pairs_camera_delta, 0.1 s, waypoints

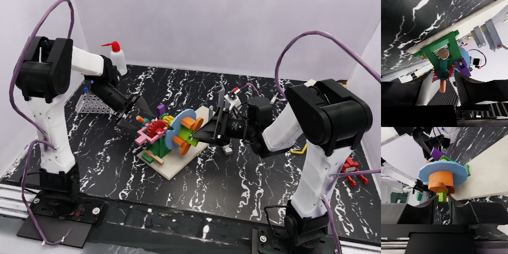R 25 23 857, -90 -13 41, 37 28 89, 33. L -143 -13 909, 73 61 29, 60 -79 16, 58. Camera 716, 0 -72 -69

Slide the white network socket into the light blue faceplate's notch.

R: position x=+0 y=-1 z=-1 rotation rx=+0.5 ry=+0.2 rz=-0.3 grip=+1 | L: position x=-1 y=+0 z=-1 rotation rx=-0.4 ry=-0.1 rz=-0.1 grip=+1
